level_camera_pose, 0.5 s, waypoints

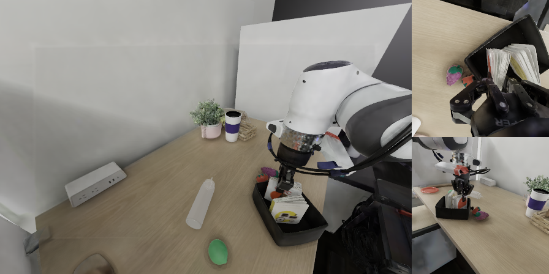R 226 378 296, 0 100 0, -44 0 -90, 27. Camera 468, -2 53 85, 100 3 0
R556595324500600500456500410027

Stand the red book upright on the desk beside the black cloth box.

R558595324500600500456500410000
